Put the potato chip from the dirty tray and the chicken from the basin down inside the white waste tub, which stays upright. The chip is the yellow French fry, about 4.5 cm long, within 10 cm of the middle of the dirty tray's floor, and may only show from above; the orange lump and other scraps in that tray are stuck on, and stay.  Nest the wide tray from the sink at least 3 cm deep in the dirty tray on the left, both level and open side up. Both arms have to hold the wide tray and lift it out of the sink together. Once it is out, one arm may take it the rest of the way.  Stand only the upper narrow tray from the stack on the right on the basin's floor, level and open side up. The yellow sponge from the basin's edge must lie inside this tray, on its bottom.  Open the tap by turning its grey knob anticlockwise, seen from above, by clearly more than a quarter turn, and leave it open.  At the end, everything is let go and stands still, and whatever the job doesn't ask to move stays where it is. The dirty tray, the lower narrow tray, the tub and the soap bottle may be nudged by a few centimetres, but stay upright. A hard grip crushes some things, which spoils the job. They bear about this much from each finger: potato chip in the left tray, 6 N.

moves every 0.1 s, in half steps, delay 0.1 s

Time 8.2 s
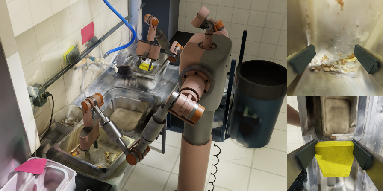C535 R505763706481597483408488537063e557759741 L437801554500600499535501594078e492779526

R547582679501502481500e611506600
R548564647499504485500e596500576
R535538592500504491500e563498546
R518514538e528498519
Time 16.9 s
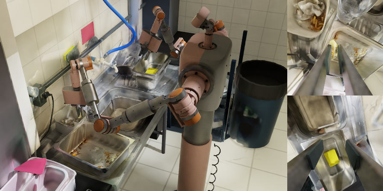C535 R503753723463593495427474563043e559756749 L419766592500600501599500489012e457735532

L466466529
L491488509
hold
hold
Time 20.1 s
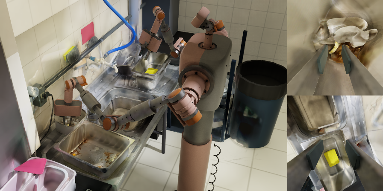C535 R503753723463593495427474563043e559756749 L395800614482597514598516514027e465745547

L500466500
L500430500
L515422524505486502508
L530428545512474505508
L541436557514474506500
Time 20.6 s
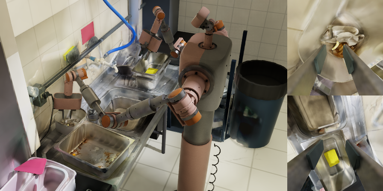C535 R503753723463593495427474563043e559756749 L396787616479597515596517523033e464743548

L546442562514472506500e508502520
L545444564514472506500e506496524
L544444563513474507500
L546446562512472505500
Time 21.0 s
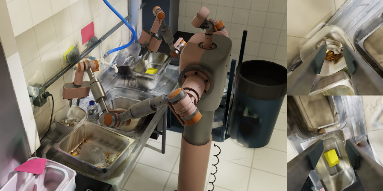C535 R503753723463593495427474563043e559756749 L406776628472594520587516546034e467744553

L547446563514472504500
L529468539524444494500e509496525
L509490513532414483500e508504511
L500500500532410479500
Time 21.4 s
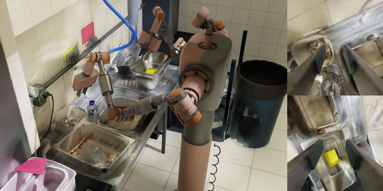C535 R503753723463593495427474563043e559756749 L413767639466591522563505577034e471744562

L499502498534408478500
L504502503536406479500
L504502503536408479500e514508513
L504502503535408477500e505502506
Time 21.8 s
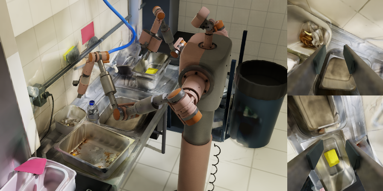C535 R503753723463593495427474563043e559756749 L413767638466591522494475597034e476747567

L499498498532408479500
L500500500534408478500
L502500504536408479500
L503502501519450488500e500500500
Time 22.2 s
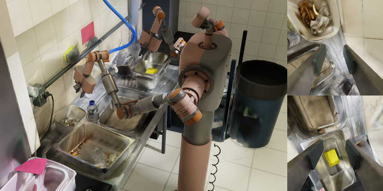C535 R503753723463593495427474563043e559756749 L412767638465591522429459557034e480748571

L500500500501494497500e492496493
hold
hold
hold
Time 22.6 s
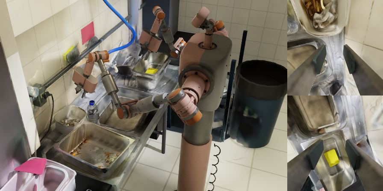C535 R503753723463593495427474563043e559756749 L413767638467592522421460546034e480748572

hold
L511510503502498499500e505508497
L536536513502496495500e515526494
L573568523502496490500e526544489
L611596530501496484500e538562482
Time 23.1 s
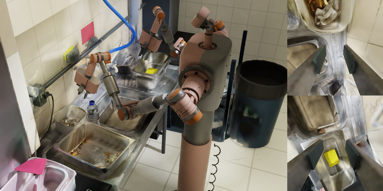C535 R503753723463593495427474563043e559756749 L418772640468592522418461543034e482752571

L647616534502498478500e552574479
L676626530503498476500e563582474
L698624525501498472500e568580471
L710612516499498469500e571572472
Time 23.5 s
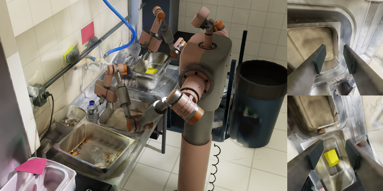C535 R503753723463593495427474563043e559756749 L450795647483596523411475538034e493766566

L707592507499498469500e572564473
L686570497499500473500e566552475
L647548493499502480500e552538479
L591528493498502488500e532522488
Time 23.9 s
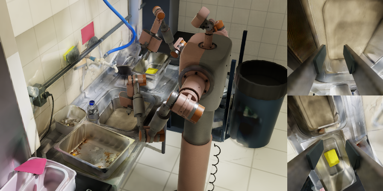C535 R503753723463593495427474563043e559756749 L490813648503597523407494536034e506778561

L537512497e513508495
L506502499
hold
hold
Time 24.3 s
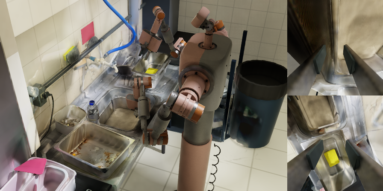C535 R503753723463593495427474563043e559756749 L498815647507597522407498537034e509781560

hold
R494510492499504498500e499506494
R476540472495516496500e496518475
R457574448493532490500e495536453
R450604427493540488500e494546433
R450622413496544488500e498552422
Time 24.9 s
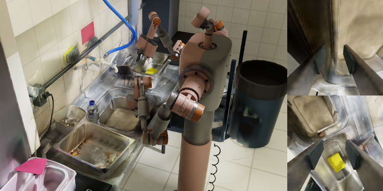C535 R497763717467594498439480577043e559761743 L498815647507597522407498537034e509781560

R459626409497542490500e502552418
R470614412501536493500e505546423
R481590426503528496500e505534436
R491554453502516499500e505520459
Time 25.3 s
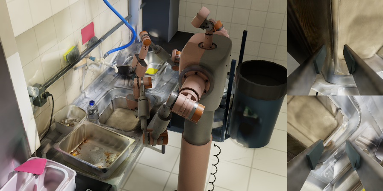C535 R488787700473596506465484592043e559770728 L498815647507597522407498537034e509781560

R499522480e502508483
R500506496
hold
hold
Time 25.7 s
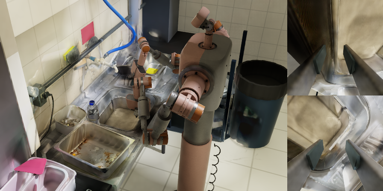C535 R487791694474596507469484594043e560773723 L498815647507597522407498537034e509781560

hold
R500506500500506500500e503504496
R496522502499520503500e511514487
R496544505499536507500e526528477
R499560507498548510500e540538468
R502566508498554513500e545542461
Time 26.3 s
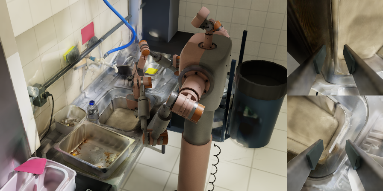C535 R486798697472595513491484598043e563776721 L498815647507597522407498537034e509781560

R506566508498554513500e548540459
R511560508499546512500e546536462
R511546508501536511500e538526469
R509528504501522506500e524516481
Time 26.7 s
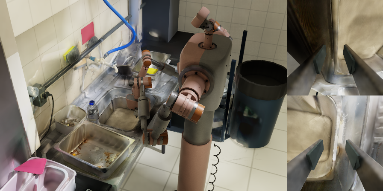C535 R487810700470592523529486595043e572783714 L498815647507597522407498537034e509781560

R504512500501508502500e509506491
hold
hold
hold
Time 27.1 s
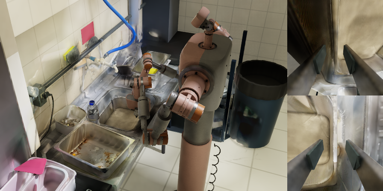C535 R488813700470592526536486592043e575785711 L498815647507597522407498537034e509781560

hold
R496510502500500500495 L500512504
R492522506498500501495 L501524506
R493528508 L503528505
R493528508 L503528505e522510500
R496518505 L502518504e522508502
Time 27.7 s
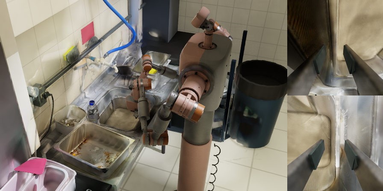C535 R486817700469592525536487592039e576786711 L498819648506597522407498537034e510781559

R496518505 L503520505
R492524506e499498514 L501524506
R493526508e499498516 L503528505
R491526509 L503528505
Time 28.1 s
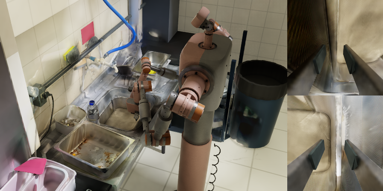C535 R485821701469592525536487592039e577786712 L498824649506597522407498537034e513782559

R494516505 L502518504
R499506503499498498472 L501506502502500499466
R500502500499498498472 L500502500502500499466
R500500500500500500491 L499502498500500500486
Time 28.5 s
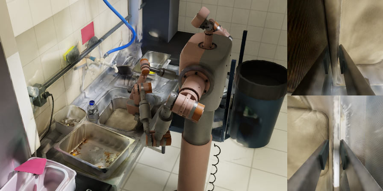C535 R484824702470592524536487593019e577786714 L498827650507597522407498537014e513783559

R500500500500500500494 L500500500500500500487
R500500500500500500494 L501500502500500500487
R500500500500500500494
R500490500500500500504 L496490500503500514490
R500478500 L493480499505500527490
R501466502 L494468501505498531488e542516498
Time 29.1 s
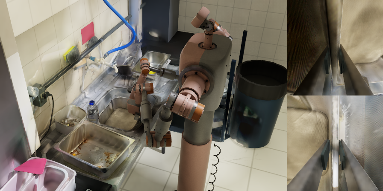C535 R485823702470592524536487593017e577786714 L498826650501597523407492536013e515784558

R501458502 L492460502504500534488e553516506
R499444498 L491444500506498533488
R502434495502502499500 L488434495506500533490
R499420489501506502500 L485422488505504527490e526504507
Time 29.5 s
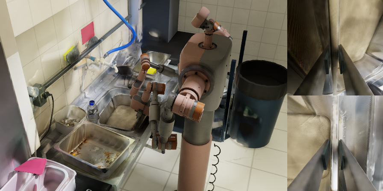C535 R485814702471593524536487592015e572783714 L496818649477594526411469534013e521786558

R496410484501506502500 L484414482503508519490e524502512
R495404482500504500500e438460499 L484406482503510510490
R497404481500504500500e435452500 L484402482500510504490
R495402482503504501500 L483400480500510504490
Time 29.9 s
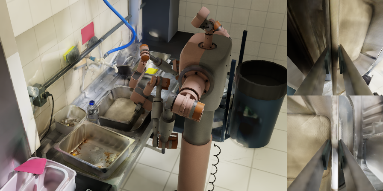C535 R485796698472593525542488590015e562777712 L493800645469591529416460536013e520785560

R495400482503504501500 L484398482502510504490
R496440488 L488440490501508502490
R496482497 L493480499499506503490
hold
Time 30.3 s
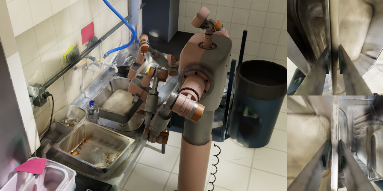C535 R485780695472592527545488589015e552769710 L491785642469590530418459539013e510779564

hold
hold
R500500500500498500525
R500500500500498500525
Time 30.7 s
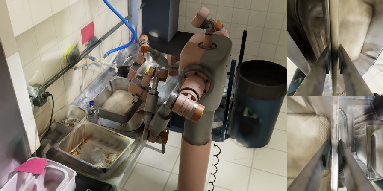C535 R485780695472592527544487589023e552769710 L491785642469590530419459541013e510778564

R500500500498502501509
hold
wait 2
R509472491500500500505
R517444484500500500505
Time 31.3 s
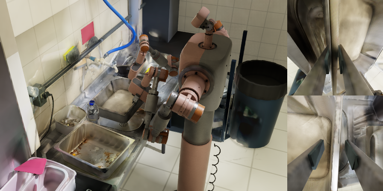C535 R485780695473592527543487589042e551768710 L491785642469590530419459542013e510778564

R524432494500500500534
R531430508500500500533
R518458509501500502513
R504488503
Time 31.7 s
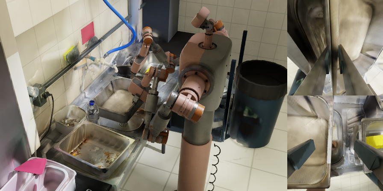C535 R491768695473592528544486589078e547763710 L491785642469590530419458542013e509778564

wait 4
L499500498e497500499
L495500496497508499490e489498497
L493500490495516498490e477492492
L487500484490522498490e465488489
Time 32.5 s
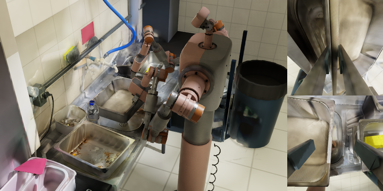C535 R491767695472592528544486589078e546763711 L491785641471591530421459546013e508778564

L483496477487528498490e454484486
L481492472486534496490e445478481
L477484469488538495490e440474477
L476476463488544495490e434468474
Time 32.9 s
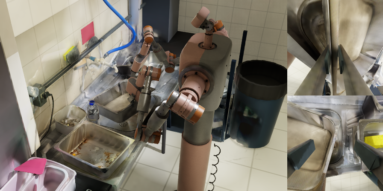C535 R491767695472592528544486589078e546763711 L488784636480594528434466567013e498774560

L476468458489548497490e431462471
L476460454492550497490e430458469
L478452450494550497490e430452467
L481444447494552497490e433448467
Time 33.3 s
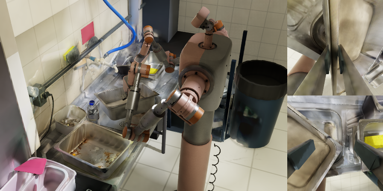C535 R491767695472592528544486589078e546763711 L484777628493596526463474589013e484766554

L485436445496552500490e435444466
L489432445498552501490e438442465
L491432444500552500490e445442464
L495434444500548500490e452444464
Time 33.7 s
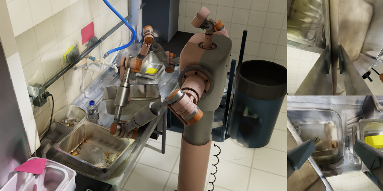C535 R491767695472592528544486589078e546763711 L481764616504597524502476597013e471755548

L498436445501544502490e458448468
L500442448502542504490e465452469
L502450456504536503490e472458472
L501460463503528501490e479466477
